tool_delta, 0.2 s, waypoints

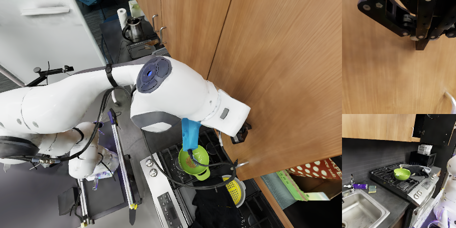R 216 448 186, 72 69 1, 2 0 -100, 0. Camera 1357, 0 89 45, 100 0 0

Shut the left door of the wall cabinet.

R516494513504500496500
